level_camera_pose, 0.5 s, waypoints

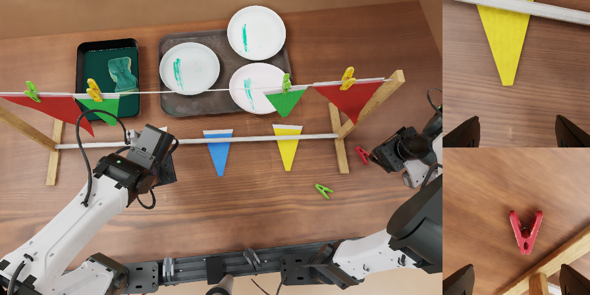R 421 778 249, -12 97 22, -81 3 -58, 58. L -159 757 193, -2 96 30, 98 -5 22, 53. Camera 853, 0 95 32, 100 0 0
R605695312488597522419503442058 L460689298498596530598495522053

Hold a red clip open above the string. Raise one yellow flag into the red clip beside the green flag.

R605695311486597520418500443058 L458691299493596527597500524054
